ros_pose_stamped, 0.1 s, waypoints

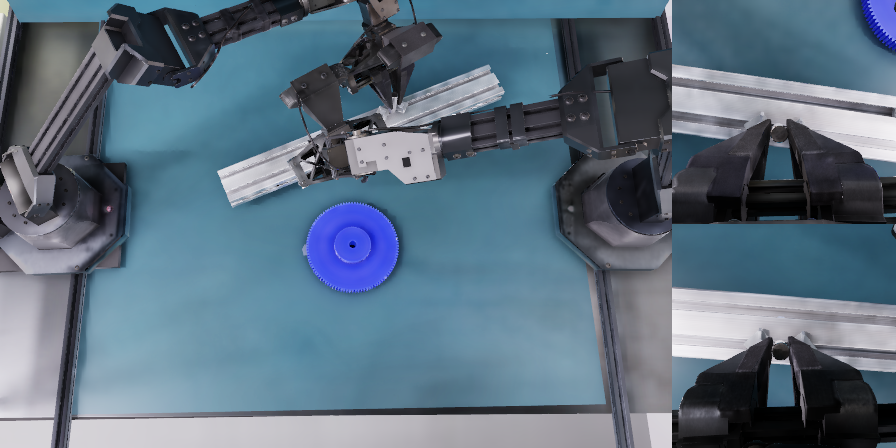R 89 25 86, 43 22 -87, 50 -87 3, 11. L 169 -85 89, -49 -28 -83, -54 84 3, 10. Camera -296 15 954, 28 0 -96, 0 -100 0
right_pose: {position: {x: 0.0891, y: 0.0254, z: 0.0861}, orientation: {x: -0.934, y: -0.254, z: -0.245, w: 0.049}}
right_gripper: {position: 0.0108}
left_pose: {position: {x: 0.1687, y: -0.0846, z: 0.0891}, orientation: {x: 0.272, y: -0.917, z: 0.067, w: 0.286}}
left_gripper: {position: 0.0101}

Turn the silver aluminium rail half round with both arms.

right_pose: {position: {x: 0.1186, y: 0.0305, z: 0.0940}, orientation: {x: -0.934, y: -0.234, z: -0.266, w: 0.053}}
right_gripper: {position: 0.0000}
left_pose: {position: {x: 0.1639, y: -0.0919, z: 0.0979}, orientation: {x: 0.248, y: -0.918, z: 0.075, w: 0.299}}
left_gripper: {position: 0.0000}
